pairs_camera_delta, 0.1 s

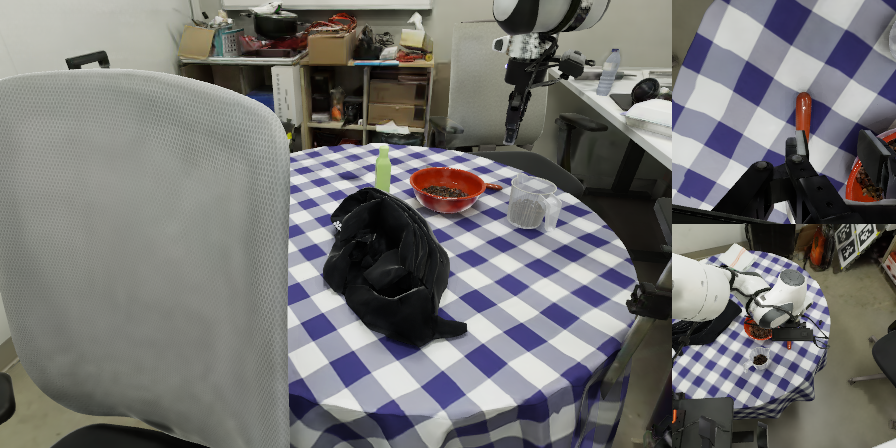R 389 -194 884, 1 86 51, -49 45 -75, 42. Camera 439, -1 -85 -52

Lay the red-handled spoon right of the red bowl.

position x=+0 y=-2 z=-3 rotation rx=+0.6 ry=-0.1 rz=-0.3 grip=+1
